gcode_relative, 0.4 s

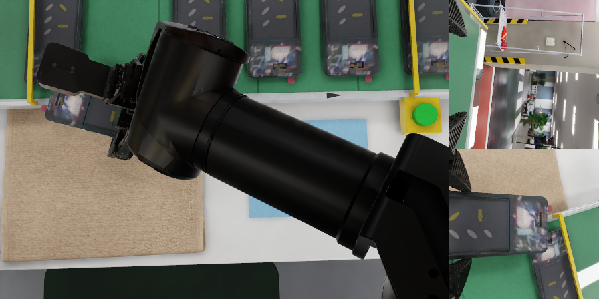R 491 -32 87, 11 38 -92, 96 -28 0, 86. L 497 362 165, 100 9 -4, 9 -99 8, 95. Camera 341 -201 840, 12 2 -99, -2 -100 -3

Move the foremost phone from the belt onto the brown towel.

T1 G91 G1 X-23.4 Y-3.4 Z0.0 A-0.2 B0.3 C16.3 S70.5
T2 G91 G1 X0.0 Y0.0 Z0.0 A0.0 B0.0 C0.0 S94.6
